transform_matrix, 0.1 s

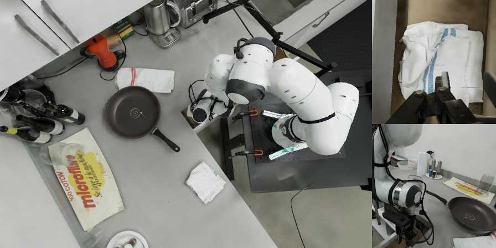R 348 -211 167, -21 -31 -93, -55 82 -15, 44. Camera 500 114 1448, -1 -19 -98, -100 7 0
matrix: -0.805 -0.555 -0.210 0.348 -0.483 0.819 -0.310 -0.211 0.344 -0.148 -0.927 0.167; gripper: 0.044

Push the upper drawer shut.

matrix: -0.846 -0.459 -0.273 0.352 -0.382 0.877 -0.290 -0.188 0.372 -0.141 -0.917 0.226; gripper: 0.042
